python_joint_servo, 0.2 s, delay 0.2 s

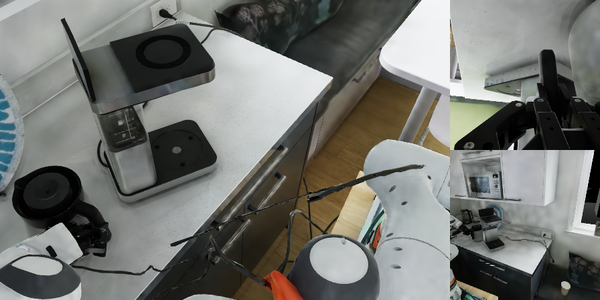R joints -90 -81 97 -74 27 88 94, 548 317 289, 14 -77 -62, 97 22 -6, 18. Camera 96 567 1057, 33 -56 -76, -86 -51 0
arm.servo_j([-1.576, -1.410, 1.700, -1.285, 0.478, 1.527, 1.639])
arm.gripper.move(0.018)

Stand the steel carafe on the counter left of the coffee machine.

arm.servo_j([-1.454, -1.395, 1.691, -1.453, 0.462, 1.689, 1.538])
arm.gripper.move(0.032)
